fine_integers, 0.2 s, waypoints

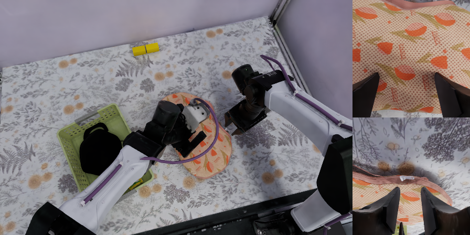R 322 -234 60, -2 0 -100, -93 -36 2, 32. L 333 -89 68, 20 -71 -67, -94 -34 9, 76. Camera 149 -3 772, 33 -8 -94, -24 -97 0
32177,-23390,5983,25749,-17742,-198,3212,33280,-8865,6805,20529,-13763,8334,7601

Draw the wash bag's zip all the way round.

32287,-23291,3986,25724,-17953,-235,3166,32629,-8107,5453,20932,-13894,7681,7628
